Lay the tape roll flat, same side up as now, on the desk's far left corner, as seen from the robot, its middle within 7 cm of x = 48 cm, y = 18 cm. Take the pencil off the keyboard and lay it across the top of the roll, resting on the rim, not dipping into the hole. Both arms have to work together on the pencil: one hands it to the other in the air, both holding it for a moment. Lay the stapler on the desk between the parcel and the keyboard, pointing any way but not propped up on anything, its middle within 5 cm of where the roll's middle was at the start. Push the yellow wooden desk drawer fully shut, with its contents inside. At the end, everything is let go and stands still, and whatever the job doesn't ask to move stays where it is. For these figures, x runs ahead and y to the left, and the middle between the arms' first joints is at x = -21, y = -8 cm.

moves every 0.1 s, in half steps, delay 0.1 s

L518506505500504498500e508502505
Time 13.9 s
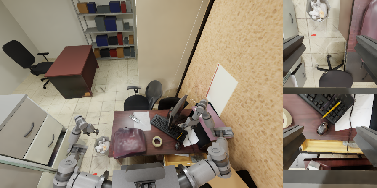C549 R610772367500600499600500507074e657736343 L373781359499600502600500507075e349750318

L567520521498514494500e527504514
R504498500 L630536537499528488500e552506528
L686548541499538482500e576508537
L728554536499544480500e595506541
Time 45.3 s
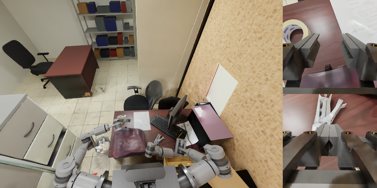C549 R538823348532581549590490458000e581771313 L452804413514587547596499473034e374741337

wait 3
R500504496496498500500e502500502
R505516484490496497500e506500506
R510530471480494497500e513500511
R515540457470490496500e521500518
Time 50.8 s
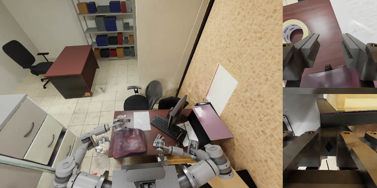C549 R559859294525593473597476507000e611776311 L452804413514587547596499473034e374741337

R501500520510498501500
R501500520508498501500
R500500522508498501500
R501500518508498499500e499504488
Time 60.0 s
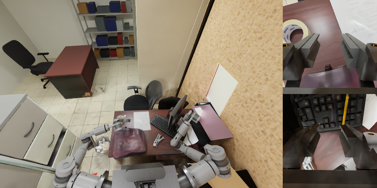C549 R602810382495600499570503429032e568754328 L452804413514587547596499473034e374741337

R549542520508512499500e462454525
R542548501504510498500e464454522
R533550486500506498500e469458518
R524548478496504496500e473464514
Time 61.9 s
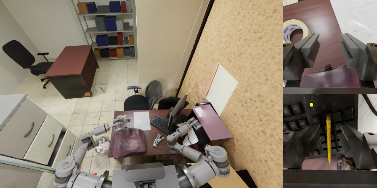C549 R616832380499600502568502427032e559745331 L452804413514587547596499473034e374741337

R498508500e517524485
R500510500
R500508500
R500506500
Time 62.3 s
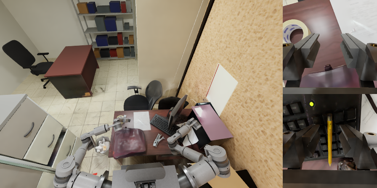C549 R615834380499600502569502427032e560748329 L452804413514587547596499473034e374741337

R500506500e515518491
R500508500e519522487
R502508498
R502506500
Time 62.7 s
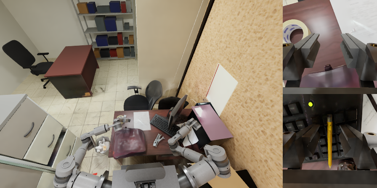C549 R616836380499600502569502427032e562751327 L452804413514587547596499473034e374741337

R500506500
R500506500e517518489
R500504502e521522487
R500506500
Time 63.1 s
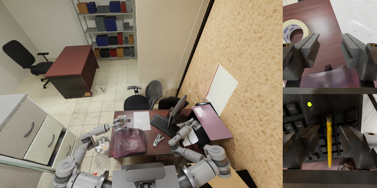C549 R616836381499600503569502428032e563753325 L452804413514587547596499473034e374741337

R500500500
R500500500
hold
R500500500
R500498500
hold
R500498498500500500487
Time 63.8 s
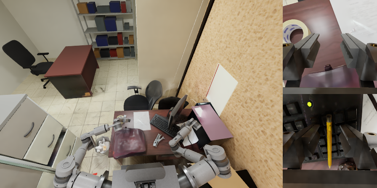C549 R616836381499600503569503428033e564754325 L452804413514587547596499473034e374741337

R498498498500500500487
R498500500500500500472
R500500500500500500482e508510495
R500500500500500500493e508508495
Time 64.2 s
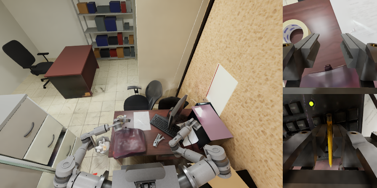C549 R615836381499600503569503428007e564754325 L452804413514587547596499473034e374741337

R502502498500500500495
R500500500500500500495
R500500500500500500495
R500484500
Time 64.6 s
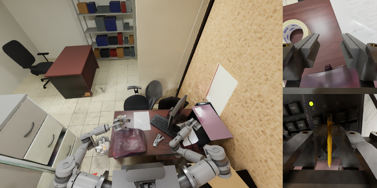C549 R615836381499600503569503428006e565755324 L452804413514587547596499473034e374741337

R500466500
R500446498
R500430500e513502511
R483418489e506504498
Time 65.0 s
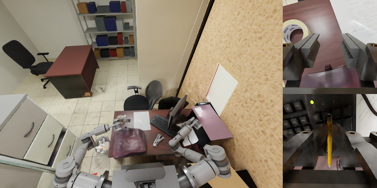C549 R615827380499600503569503428006e564753325 L452804413514587547596499473034e374741337

R466412476
R446418464
R437426457e476502472
R433430455e486510469
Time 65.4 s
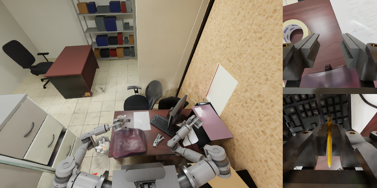C549 R607809374499600503569503427006e560752323 L452804413514587547596499473034e374741337

R435432453
R462462475
R490492495e504504498
Re510508501
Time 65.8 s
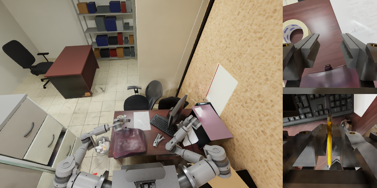C549 R597798367499600503569503428006e556752319 L452804413514587547596499473034e374741337

hold
hold
hold
L533504490500504500500e518498505
L617510460498516498500e565496515
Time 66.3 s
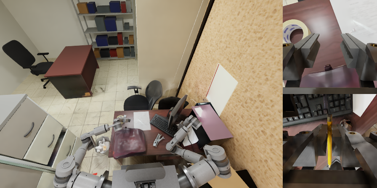C549 R597798367499600503569503427006e557753319 L452804413514587547596499474034e376740338

L712514419496532496500e619488522
L773510377498544494500e661476519
L788500346502548496500e682462507
L767492328506548500500e685452489
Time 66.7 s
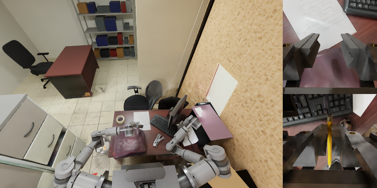C549 R597798367499600503569503427007e557753319 L499807392527587541587496450034e400737340

L722488333508544501500e666448474
L662490363508534501500e627456469
L592492416508520503500e578472475
L532496470504508500500e529488490
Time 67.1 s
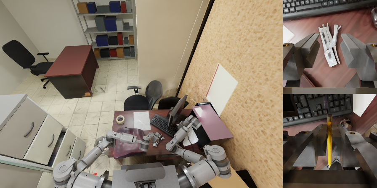C549 R597798367499600503569503427007e557753319 L541805360538585535569499428034e431728336

L504500494
hold
hold
hold
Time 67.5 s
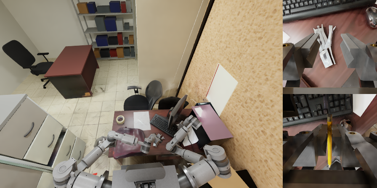C549 R597798367499600503569503427007e558753319 L544805358539585535568500426034e434727335

hold
R494502506e502502500
R475512518498498500495e504506494
R452524529496496498495e507514486
R432536527494496498495e510520479
R417546518492494497495e512522475
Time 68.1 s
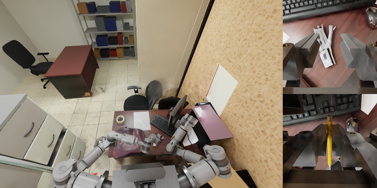C549 R589802371500600501569501428007e559755317 L544805358539585535568500426034e434727335

R414554504490496497495e512522475
R421554488490498499495e512520477
R437546481490496499495e509516481
R463530485492498497495e507508488
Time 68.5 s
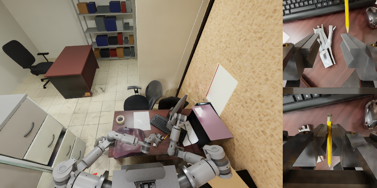C549 R571813371501600494570495429007e561759312 L544805358539585535568500426034e434727335

R486512493e502504496
hold
hold
hold
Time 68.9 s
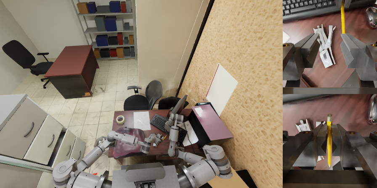C549 R568816370502600491570492429007e562760311 L544805358539585535568500426034e434727335

hold
R472494502502502506495e502502500
R418484498503508518495e502502498
R410480494501506520495e500502498
R458490495499500510495e500500500
R492498497
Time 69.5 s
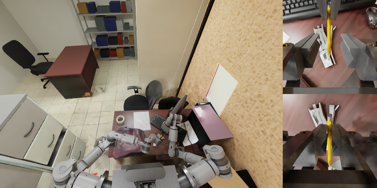C549 R554813369491599492568500426007e562761310 L544805358539585535568500426034e434727335

hold
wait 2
R495478488
R490458475502502498495
R484454477
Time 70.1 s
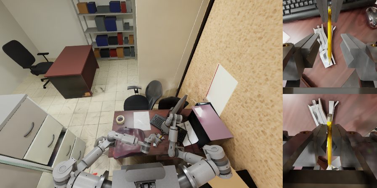C549 R553810367491599492567500426007e562761310 L544805358539585535568500426034e434727335

R479456480e519506517
R489476491e527510520
R502496500
hold
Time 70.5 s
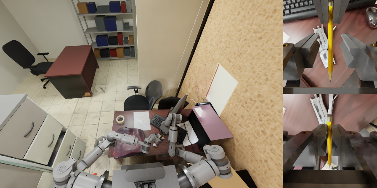C549 R550803364492599493567500426007e563761312 L544805358539585535568500426034e434727335

hold
hold
L502500500500500500466
L502498500500500500466
L500498500500500500478
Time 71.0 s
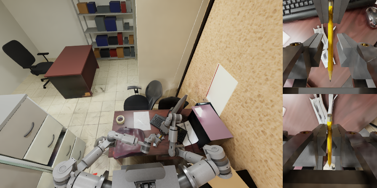C549 R550803364492599493567500426007e563761312 L544805358539585535568500426014e434727335

L500500500500500500494
L500500500500500502494
L500500500500500500494e504490504
hold
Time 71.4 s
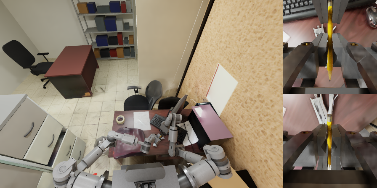C549 R550803364491599493567501426007e563761312 L544805358539585535568500426007e435726336

hold
hold
R500500500498498502519
R500500500498498502519
R510484507500500500516
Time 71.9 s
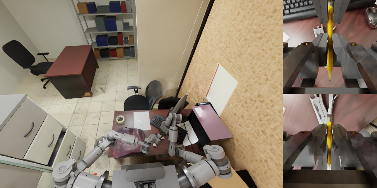C549 R550803364491599492568500426014e564761313 L544805358539585535568500426007e435726336

R517464515500500500505e533498546
R524452526500500500522e540492563
R532446530500498500522
R519468517500498500514
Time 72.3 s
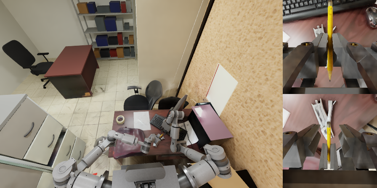C549 R555795367491599492567500426036e568760320 L544805358539585536568500426007e435726336

R504492506
hold
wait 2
L493502514498498500494e492504503
L468506552496492498494e463520509
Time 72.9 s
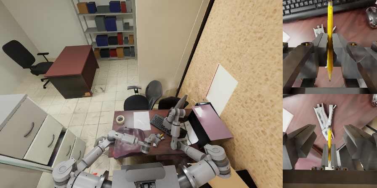C549 R556792369492599493568500426043e569758324 L543805359539585535568500426007e433726336

L429516601492482493494e425540515
L379532644491472491494e391556516
L327546674493464491494e363566508
L272560686494460496494e344568493
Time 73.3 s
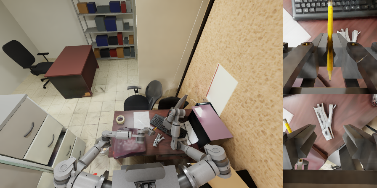C549 R556792369492599492568500427043e569758324 L524809383538585537578493438007e416734338

L223570679498460500494e335562478
L190570654502460504494e336552462
L316542579502476504494e410528476
L321534559502478506494e422518472
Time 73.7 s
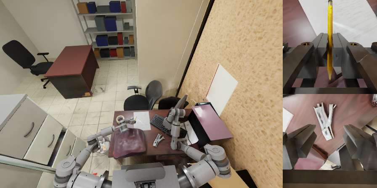C549 R556792369491599492568500427043e569758324 L468822418525585546592493462007e383746334

L260532571503476508494e397520461
L257532555503476512494e403514459
L356516526503484508494e444506474
L449506506502494502494e481502491
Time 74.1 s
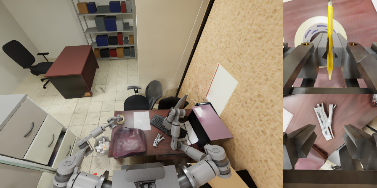C549 R556792369491599492568500427043e569758324 L425828430512585551597500476007e367749328

L492502499
hold
hold
hold
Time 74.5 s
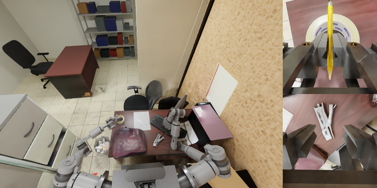C549 R556792369491599492568500427043e569758324 L421829431511585551597501478007e364750326

L502508500
L504516498
L504518498
L502518498
L502518498
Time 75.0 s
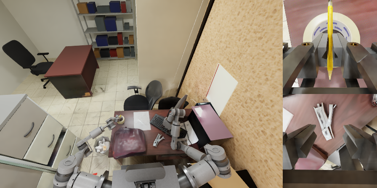C549 R556792369491599492568500427043e569758324 L422831431512585552597500478007e365750326

L504516498498500500494
L502508498
L500506500
L500508500
